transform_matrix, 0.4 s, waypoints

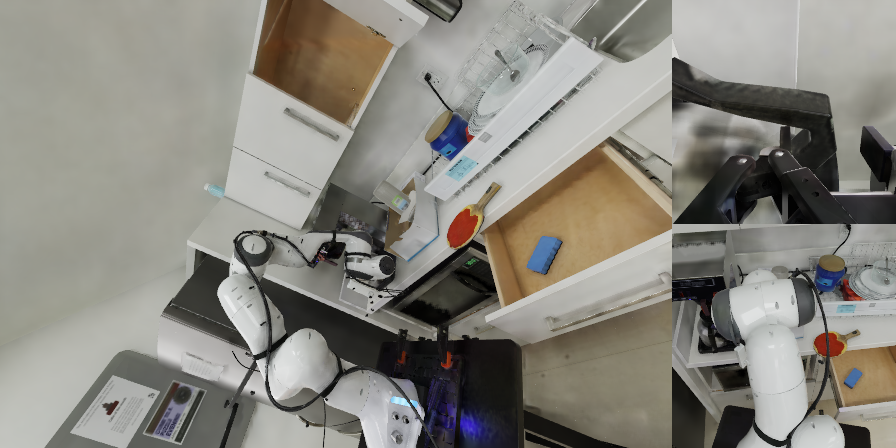R 454 390 166, 15 99 -1, -1 1 100, 54. Camera -15 -772 544, 50 85 -15, 30 -34 -89
matrix: -0.989 -0.005 0.150 0.454 0.150 0.008 0.989 0.390 -0.006 1.000 -0.007 0.166; gripper: 0.054

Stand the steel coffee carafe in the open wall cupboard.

matrix: -0.990 -0.004 0.143 0.458 0.143 0.002 0.990 0.415 -0.004 1.000 -0.001 0.160; gripper: 0.055
